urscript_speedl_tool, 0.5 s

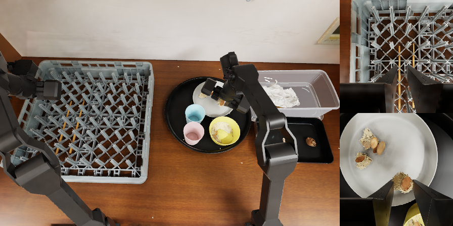R 205 740 415, -3 99 16, 88 11 -47, 25. L -438 605 376, 0 92 38, 100 1 -3, 13. Camera 805, -1 90 44, 100 1 0

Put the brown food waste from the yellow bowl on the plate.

speedl(in_tool([0.107, -0.035, 0.079, 0.08, 0.20, -0.76]), a=5) # right
rq_move(191) # right
speedl(in_tool([0.000, 0.000, 0.000, 0.00, 0.00, 0.00]), a=5) # left
rq_move(215) # left
